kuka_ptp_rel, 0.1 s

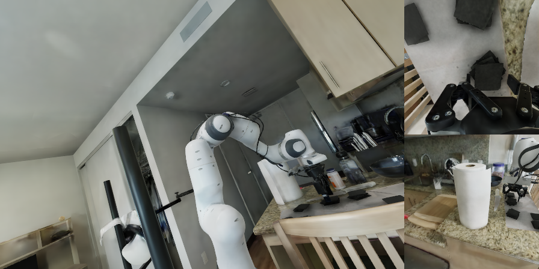R joints -4 6 4 -125 -1 131 67, 548 1 27, 0 0 -100, 93 37 0, 74. Camera -203 -599 346, 41 89 22, 87 -31 -38

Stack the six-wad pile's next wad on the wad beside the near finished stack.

GRIP(40.7)
